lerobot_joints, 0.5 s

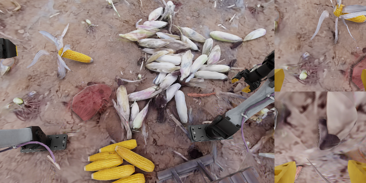R joints -47 122 83 -59 -5 3, 252 -649 268, -3 16 -99, -77 -64 -8, 62. L joints 13 79 101 -84 5 10, 280 449 576, 48 1 -88, 2 -100 0, 93. Camera -81 -1 991, 41 -6 -91, -7 -100 4
{"right_j1.pos": -47.2, "right_j2.pos": 121.9, "right_j3.pos": 82.9, "right_j4.pos": -58.9, "right_j5.pos": -5.2, "right_j6.pos": 2.6, "right_grip.pos": 66, "left_j1.pos": 12.6, "left_j2.pos": 78.8, "left_j3.pos": 100.9, "left_j4.pos": -84.1, "left_j5.pos": 5.3, "left_j6.pos": 10.4, "left_grip.pos": 100}

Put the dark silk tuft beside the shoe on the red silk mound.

{"right_j1.pos": -48.2, "right_j2.pos": 124.8, "right_j3.pos": 85.6, "right_j4.pos": -61.5, "right_j5.pos": -4.2, "right_j6.pos": 3.8, "right_grip.pos": 66, "left_j1.pos": 12.6, "left_j2.pos": 78.8, "left_j3.pos": 100.9, "left_j4.pos": -84.1, "left_j5.pos": 5.3, "left_j6.pos": 10.4, "left_grip.pos": 100}
